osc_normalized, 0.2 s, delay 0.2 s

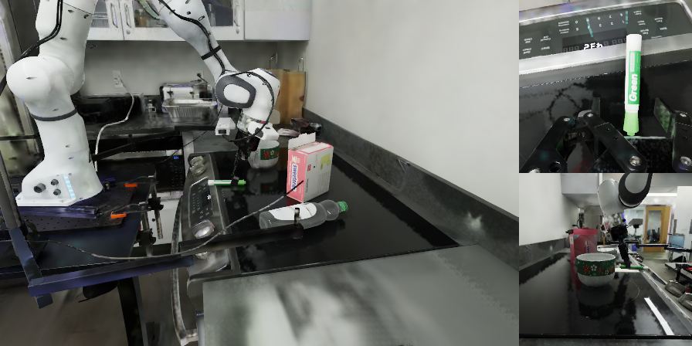R 476 -26 24, -31 5 -95, 16 99 0, 64. Camera 371 -952 423, 18 91 -38, 98 -20 0

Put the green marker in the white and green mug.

[-0.002, 0.000, 0.002, 0.000, 0.000, 0.000, 0.50]
